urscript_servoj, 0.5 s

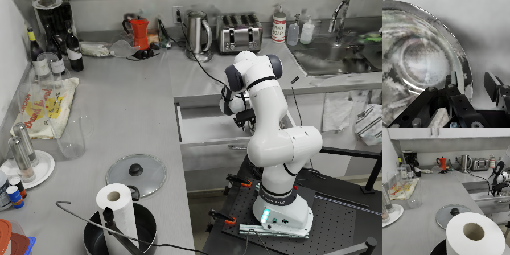R joints -48 59 -16 -95 -2 153 6, 256 -598 -134, -22 -12 -97, 84 48 -25, 41. Camera -77 952 1165, 31 -71 -64, -92 -40 0
servoj([-0.8440, 1.0258, -0.2823, -1.6583, -0.0428, 2.6618, 0.1017])
rq_move(135)

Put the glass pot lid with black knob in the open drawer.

servoj([-0.8331, 1.0142, -0.2913, -1.6652, -0.0466, 2.6599, 0.1067])
rq_move(133)
